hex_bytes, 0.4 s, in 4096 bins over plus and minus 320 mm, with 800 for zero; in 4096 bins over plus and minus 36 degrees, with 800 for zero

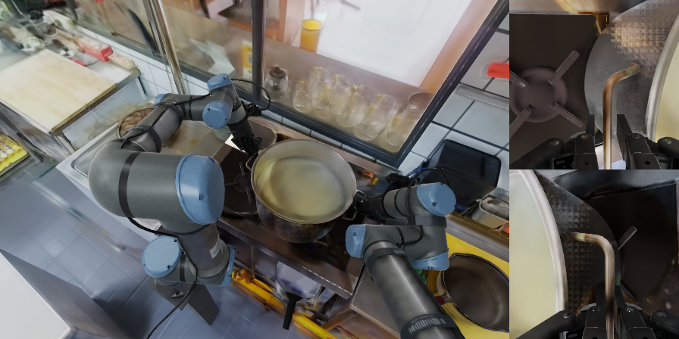R 335 812 430, -26 89 38, 76 43 -49, 9. L -3 811 657, 36 91 -23, 76 -42 -49, 22. Camera 1006, 0 81 59, 100 0 0

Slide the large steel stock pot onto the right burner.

800811803800800800FFF8018107F7800800800C28
